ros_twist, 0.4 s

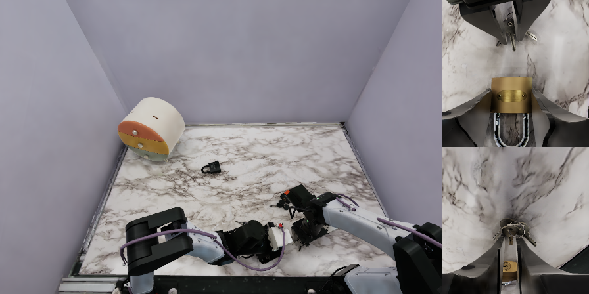R 161 -210 17, 3 -14 -99, -93 -37 3, 16. L 141 -125 22, 20 -87 -46, -98 -20 -4, 48. Camera -106 35 824, 66 3 -75, 1 -100 -3

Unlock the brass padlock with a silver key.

right_twist: {linear: {x: 0.000, y: 0.001, z: -0.004}, angular: {x: 0.00, y: 0.00, z: 0.03}}
right_gripper: {position: 0.009}
left_twist: {linear: {x: 0.000, y: -0.003, z: 0.005}, angular: {x: -0.01, y: -0.02, z: 0.01}}
left_gripper: {position: 0.003}
